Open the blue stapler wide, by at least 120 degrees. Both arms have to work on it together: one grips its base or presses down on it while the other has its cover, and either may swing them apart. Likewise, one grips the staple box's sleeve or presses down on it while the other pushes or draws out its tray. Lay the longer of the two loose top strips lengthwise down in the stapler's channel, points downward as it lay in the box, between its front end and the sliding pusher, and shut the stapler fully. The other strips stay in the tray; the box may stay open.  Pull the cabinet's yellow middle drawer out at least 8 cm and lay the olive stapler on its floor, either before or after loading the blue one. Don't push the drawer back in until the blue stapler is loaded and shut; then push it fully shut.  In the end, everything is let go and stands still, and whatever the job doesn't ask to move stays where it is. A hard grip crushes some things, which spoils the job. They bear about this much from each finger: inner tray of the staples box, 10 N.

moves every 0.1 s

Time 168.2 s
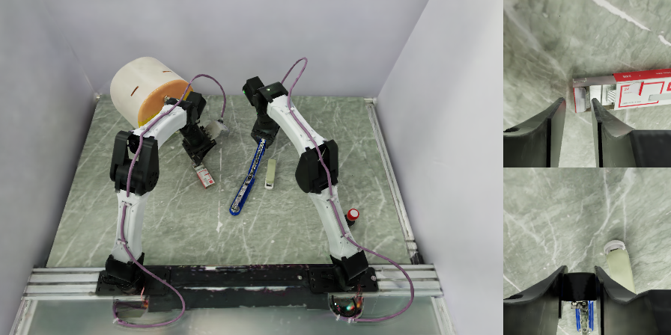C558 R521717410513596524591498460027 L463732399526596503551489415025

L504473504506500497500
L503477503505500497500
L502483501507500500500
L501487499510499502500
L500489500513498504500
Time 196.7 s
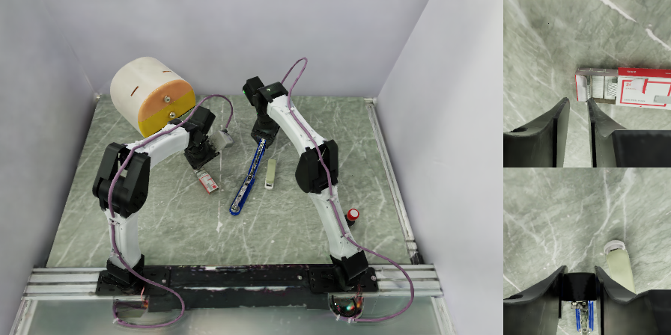C558 R521717410513596524591498460027 L464729392512595528555517418017

L497487513510496502500
L496491510508497503500
L496492508507498503500
L496495507505498503500
L496498506504498503500
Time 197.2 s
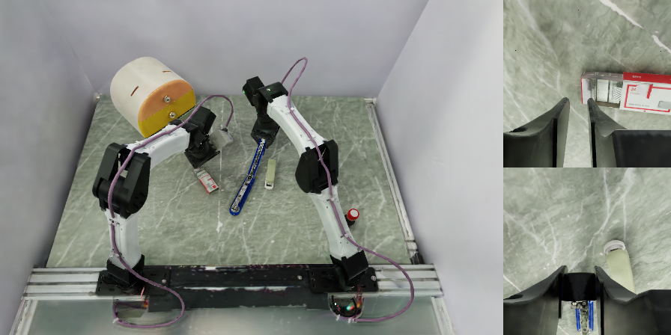C558 R521717410513596524591498460027 L464729393511594531556519420017

L496499505504498503500
L496501505503498503500
L496503505503498504500
L496504505503498504500
L496503505503499504500
L496500505504499503500
L496498506504499503500
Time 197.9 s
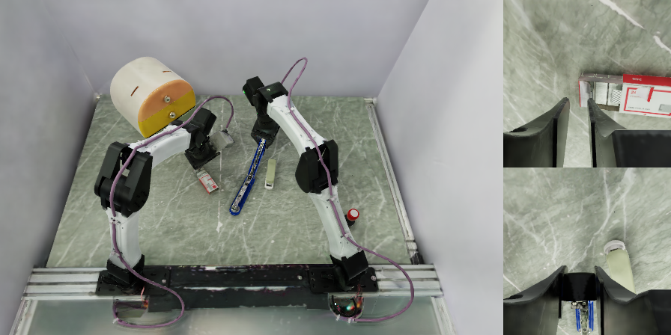C558 R521717410513596524591498460027 L464731393510595529557519420017

L496498506504499503500
L496498505504499503500
L496498505504499503500
L497498505504499503500
L498498503503499502500
L499498502
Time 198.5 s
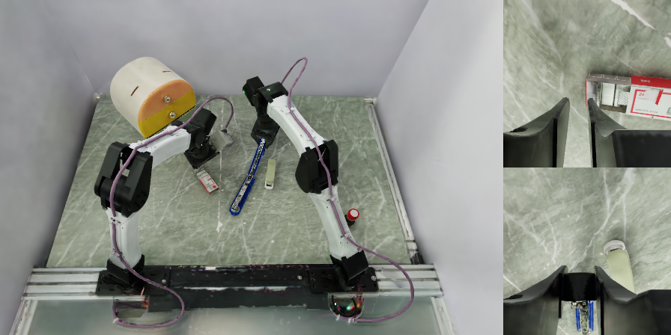C558 R521717410513596524591498460027 L463731394507594532557522421017

L501498501
L501498500
L501497500
L501497500
L501497500
L501497500
L501498500
L501498500
L501498500
L502498498499501499509
L503498497498501498509
